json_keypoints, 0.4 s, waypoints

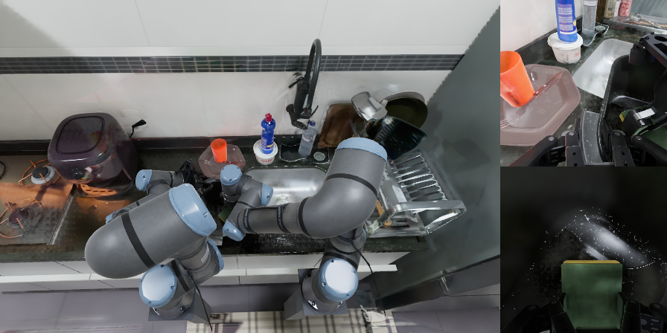R 334 54 11, 0 0 -100, -71 -70 0, 63. L 430 146 106, 33 -70 -64, -89 -46 5, 33. Camera -158 13 1083, 56 -3 -83, -3 -100 1
{"right": {"points": [334.2, 54.0, 130.6, 363.9, 82.9, 10.6, 304.8, 24.4, 10.7]}, "left": {"points": [390.6, 229.1, 182.3, 407.1, 133.4, 107.0, 453.7, 157.8, 104.6]}}

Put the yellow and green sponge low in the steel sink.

{"right": {"points": [339.1, 41.7, 270.5, 364.6, 67.5, 150.5, 313.2, 16.6, 150.4]}, "left": {"points": [390.6, 229.2, 182.5, 421.5, 141.1, 106.5, 439.2, 150.4, 105.6]}}
